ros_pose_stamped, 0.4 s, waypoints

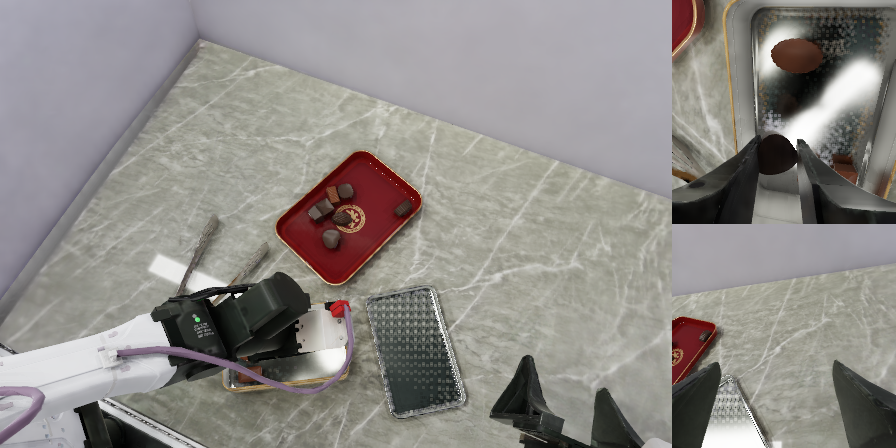R 308 -219 232, 100 5 0, 5 -98 -18, 89. L 255 130 54, 37 -29 -88, -84 -52 -18, 30. Camera 167 -7 773, 36 17 -92, 41 -91 -1
right_pose: {position: {x: 0.3080, y: -0.2194, z: 0.2323}, orientation: {x: -0.706, y: 0.047, z: -0.702, w: 0.079}}
right_gripper: {position: 0.0886}
left_pose: {position: {x: 0.2548, y: 0.1297, z: 0.0536}, orientation: {x: 0.837, y: -0.490, z: 0.239, w: 0.034}}
left_gripper: {position: 0.0303}

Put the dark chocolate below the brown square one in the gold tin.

right_pose: {position: {x: 0.3080, y: -0.2194, z: 0.2327}, orientation: {x: -0.706, y: 0.047, z: -0.702, w: 0.080}}
left_pose: {position: {x: 0.2453, y: 0.1364, z: 0.0156}, orientation: {x: 0.850, y: -0.497, z: 0.172, w: 0.027}}
left_gripper: {position: 0.0223}
